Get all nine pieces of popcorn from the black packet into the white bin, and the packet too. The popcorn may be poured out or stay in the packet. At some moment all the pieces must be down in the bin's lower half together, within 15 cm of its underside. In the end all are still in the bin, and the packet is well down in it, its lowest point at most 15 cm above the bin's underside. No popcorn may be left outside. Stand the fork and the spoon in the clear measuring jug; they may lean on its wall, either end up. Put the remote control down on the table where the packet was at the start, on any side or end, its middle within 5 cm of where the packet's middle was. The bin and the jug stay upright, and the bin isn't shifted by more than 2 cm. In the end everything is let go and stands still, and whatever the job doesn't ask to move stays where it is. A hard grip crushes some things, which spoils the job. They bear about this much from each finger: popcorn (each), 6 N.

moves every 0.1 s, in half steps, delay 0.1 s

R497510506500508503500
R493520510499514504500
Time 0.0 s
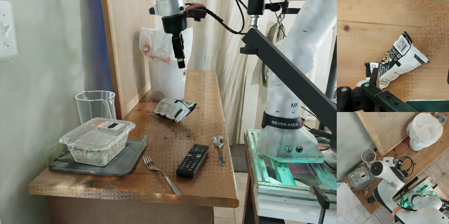C518 R513540500523595520496521402088e616450480

R488540522496530510500
R484558532495544514500
R482580543491562522500
R479596549490574526500
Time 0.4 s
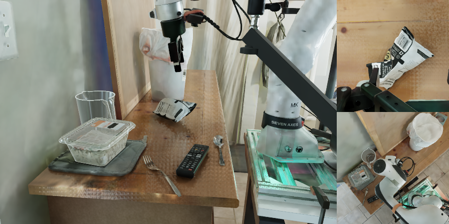C518 R512543502521596518485521403088e615449480

R478602550490578526500
R478600550490578526500
R479590543491572524500
R482580538491564522500
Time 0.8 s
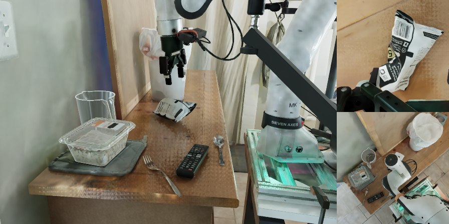C518 R507559511511599506446511417088e610449481

R486564530492554517500
R488552525495546514500
R491538519495536512500
R493528513496528510500
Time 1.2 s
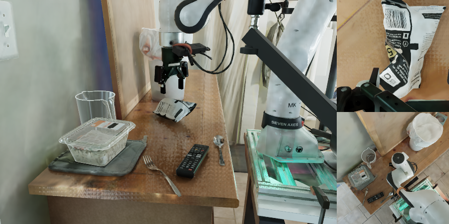C518 R505569516503600502426503433088e605448483

R498516509497518506500
R502508504497512503500
R501504501497508503500
R501502501497506503500
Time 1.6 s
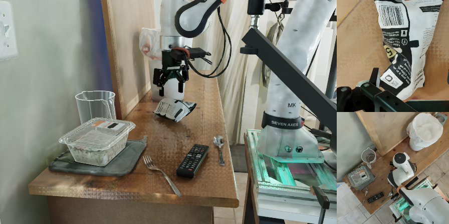C518 R504572517501600501421501439088e603448484

R501502501499506501500
R503502503499506501500
R503502503
hold
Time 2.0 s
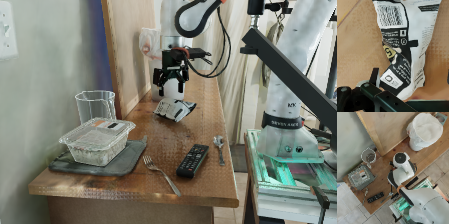C518 R504572517500600500420501441088e603448484

hold
hold
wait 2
R501514499
R501530499
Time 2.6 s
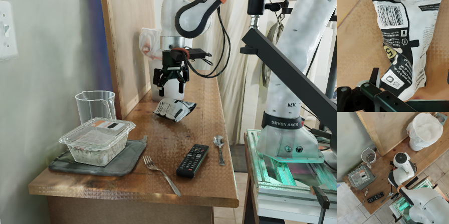C518 R504572517500600500419500442088e603448484

R501554499
R499574499
R497582500
R497582500
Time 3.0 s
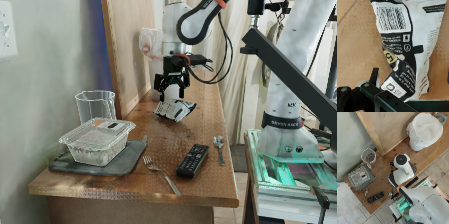C518 R505579517499600500419499442088e600448485

R496566502
R496548502
R494528503
R496514504
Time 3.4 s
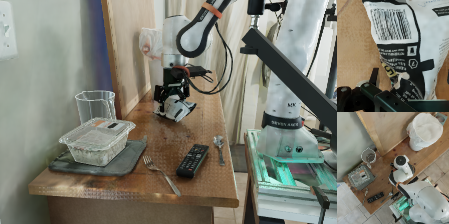C518 R505588517499600499418499442088e592448488

R496506504501496499460
R496504504501496499460
R496504504501496499460
R497504503501496499460
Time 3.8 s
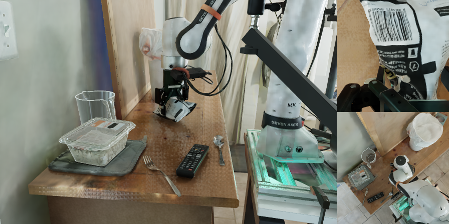C518 R505589517499600499418499442073e591448489

R497498503501496499460
R497492503501496499460
R497486503501484499460
R497480503501470499490
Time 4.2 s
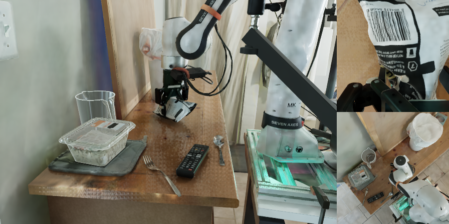C518 R504589517499600499419499442071e591448489

R504478501501444499490
R508478500501424499490
R522480496501398499490
R531482493501378499490
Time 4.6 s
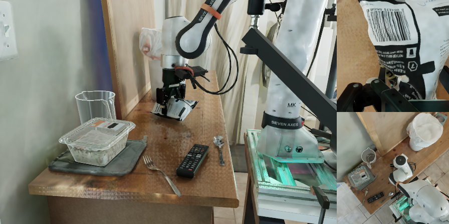C518 R504588517499600500433499426071e591448489

R543484488501366499490
R552486485500360497490
R554486482501358499490
R553484481501358499490
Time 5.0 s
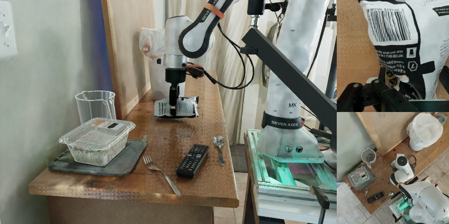C518 R507588517500600500499500400071e595448489

R546484483500356500490
R540484483499356499490
R529484486499358499490
R519484488499360499490
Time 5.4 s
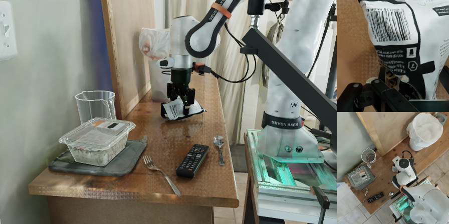C518 R513588516500600501566500424071e599448489

R514488488497372500490
R511494488497382500490
R511498488497400500490
R509500490499412499490
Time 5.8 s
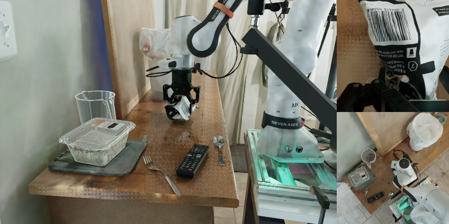C518 R514588516500600501598500478071e601448491

R509502490499432499490
R508504491499446499490
R507504493497464500490
R505504494497478500490
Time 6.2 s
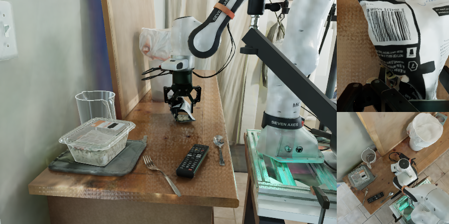C518 R514589516500600501600500509071e601448492

R503502494499488501490
R503502494500492500490
R503504494500494500517
R503504494500494500517
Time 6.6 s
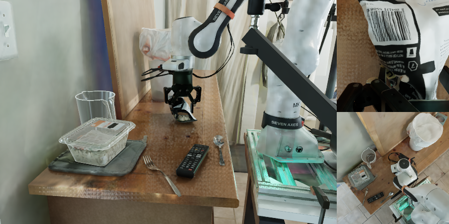C518 R514589516500600501599500516071e601448492

R503504494499496501517
R503502497499498501511
hold
hold
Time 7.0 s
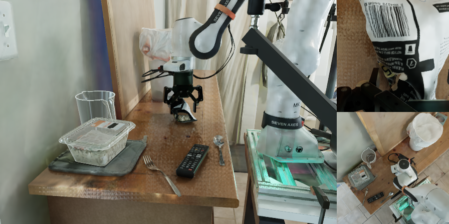C518 R515590515500600500598500518088e601448493

R497498500
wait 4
R499476499
R499456499
R500420500
R501390499
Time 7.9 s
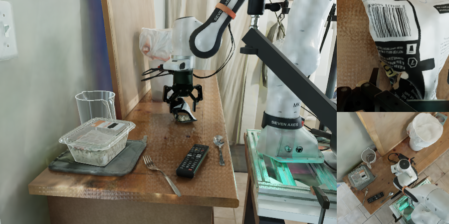C518 R514588515499600500598501519088e603448493

R503384494507516501500
R502390489514530502500
R503410481526556505500
R505428477534574507500
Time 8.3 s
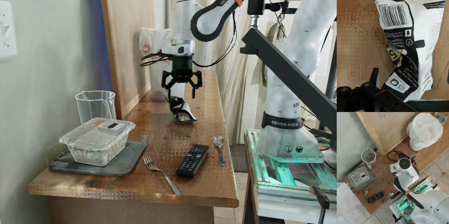C518 R513574514498600502599502511088e615449491

R506446476539586508500
R509460476541594511500
R510472477544596514500
R508478480547598516500
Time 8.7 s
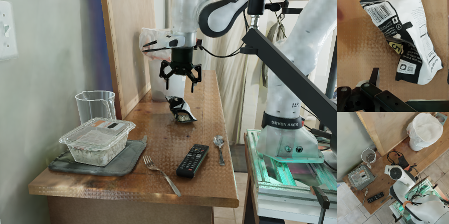C518 R511566508497598520596509472088e621451483

R505482480550594522500
R501482479553592525500
R493484475556588530492
R488490472561584534492
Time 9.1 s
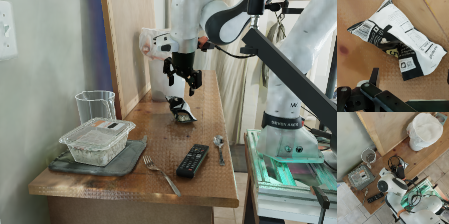C518 R513564503500590544572530438087e620451475

R482498467565578538488
R479506461567572540494
R474516457570566542491
R474524457565558538495
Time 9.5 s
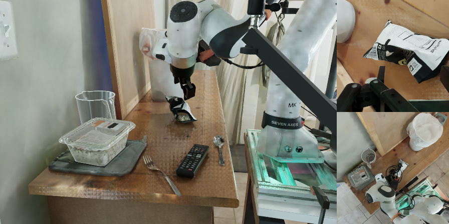C518 R513562499505570571537565434073e610451470

R470526462547544532500
R469538463541538529500
R470544470542536528500
R475548474542532525495
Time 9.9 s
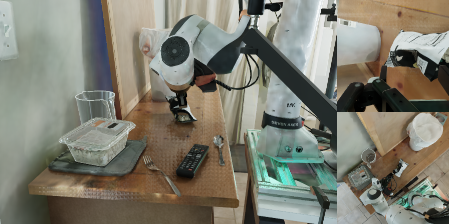C518 R512563497511546588511587452069e584451476

R480558471539526520500
R485554478530520514500
R488544484523514510500
R488524486516510506500
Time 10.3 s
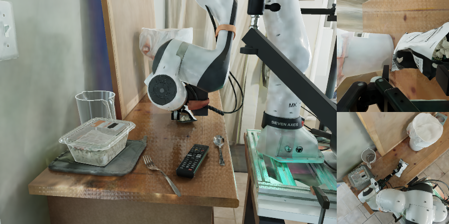C518 R511570495517530594498595469064e558459484

R488508486509506505500
R488498486506504505500
R490492488504502504500
R493492490
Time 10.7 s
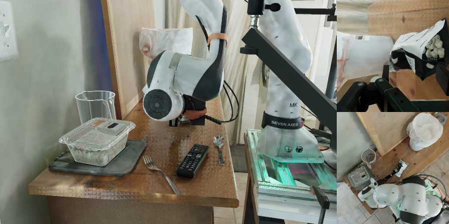C518 R510573495519527594496596473064e551464485

R494494489
R495498490
R497502494
R500502497
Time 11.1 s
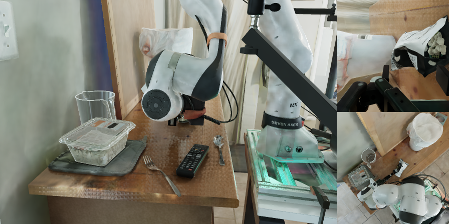C518 R510571494519526595495597475064e550464484

hold
hold
hold
hold
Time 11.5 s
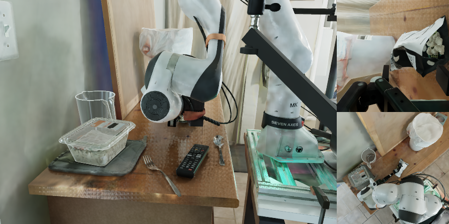C518 R509572494520525595495597475064e549465485

hold
R504502520
R507508537
R512512558
R517518573
R518520569
R518514560
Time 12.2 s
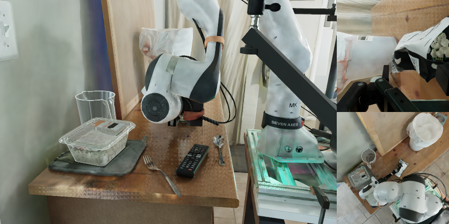C518 R510573499520524595495597476064e549465486

R514506540
R511500524494496503500
R508496515494496503460
R508496512497496503460
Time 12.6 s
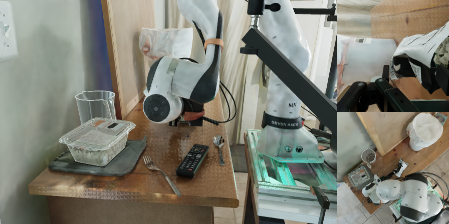C518 R511575505521524595496597476062e550465489

R506496511496496502460
R506498511496498502460
R506498511497498500460
R505496510497498500468
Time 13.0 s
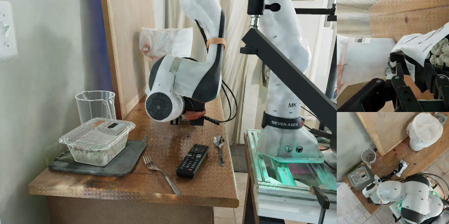C518 R512575505520525595495597475032e551464488

R503498506499498499478
R500498503500500497487
R497504497499500499490
R497510494497500497491
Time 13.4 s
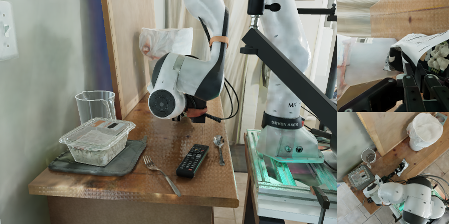C518 R512574507519525595494597476009e554461488

R497512494497500500491
R497512494
R497512494
R497512494
R497510494
R497510494
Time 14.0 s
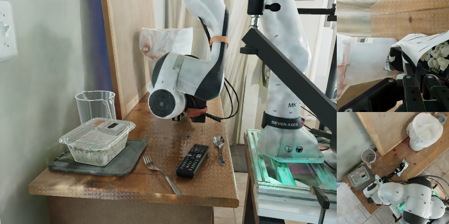C518 R512573507519525595495597476009e554461488

R497510494
R497510494
R497510494
R497510494
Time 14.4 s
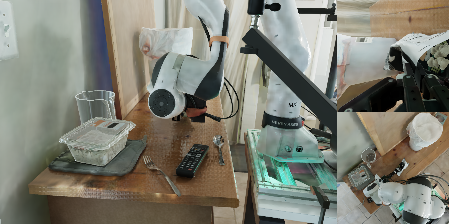C518 R512574507519525595495597476009e555461488

R499484499
R500456500
R500422503
R503390503
R506358511499502499491
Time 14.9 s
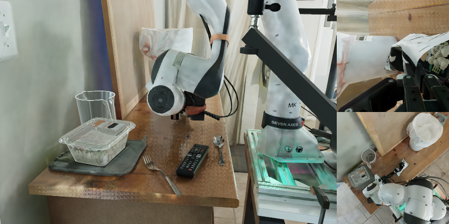C518 R511571507518527594495596473008e558459487

R509338517500502497492
R511310532497500497493
R513292545496498496493
R516280553496498496493
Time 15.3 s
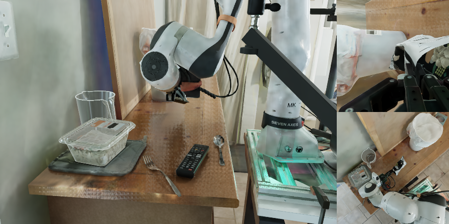C518 R506555507517534593496594466007e575452481

R522276556493498496493
R525280556491500495493
R525288553488500495493
R523298554487500493493
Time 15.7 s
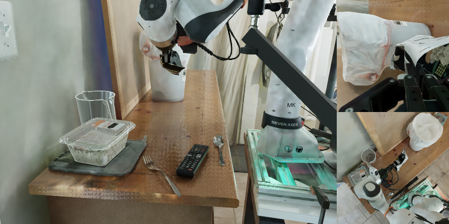C518 R502525514514540591498592460007e600449472

R522310553483500492493
R521322563480502489493
R520332573477502490493
R518348590473500488493
